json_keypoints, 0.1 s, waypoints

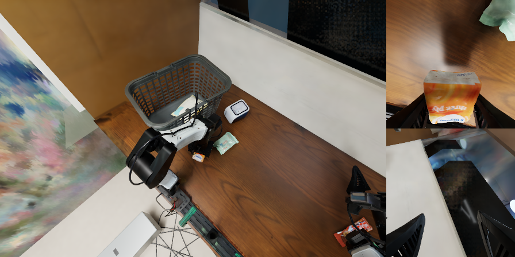R 406 -195 365, 63 72 29, -3 -35 94, 72. L 212 260 76, -1 0 -100, 40 -92 0, 53. Camera -44 64 819, 38 36 -85, 69 -72 0
{"right": {"points": [331.0, -281.8, 329.2, 407.7, -178.9, 321.4, 404.5, -211.4, 407.8]}, "left": {"points": [213.4, 259.7, 196.3, 226.5, 226.3, 76.2, 197.5, 293.1, 76.5]}}

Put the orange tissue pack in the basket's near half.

{"right": {"points": [332.5, -282.8, 328.6, 407.9, -178.9, 321.0, 405.1, -211.6, 407.3]}, "left": {"points": [195.1, 257.9, 290.6, 227.7, 233.3, 172.7, 206.2, 297.7, 172.9]}}
